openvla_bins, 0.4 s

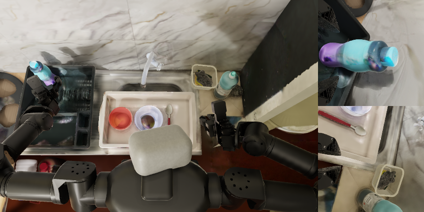R 219 50 1061, -13 -27 95, 97 -23 7, 21. L -595 -136 1192, -42 -55 72, 87 -46 15, 89. Camera 1215, -1 -31 -95

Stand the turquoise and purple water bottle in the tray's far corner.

128 128 128 128 128 128 63 125 124 134 128 128 128 246
